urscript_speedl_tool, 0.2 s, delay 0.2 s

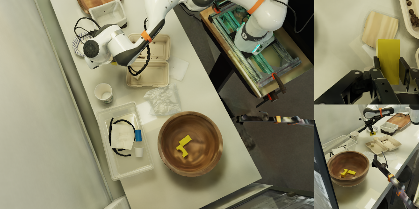R -222 1204 558, 9 95 31, 96 0 -29, 29. Camera 1296, 0 97 25, 100 0 0

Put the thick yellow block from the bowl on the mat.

speedl(in_tool([-0.004, 0.000, 0.001, 0.00, 0.00, 0.00]), a=5)
rq_move(255)
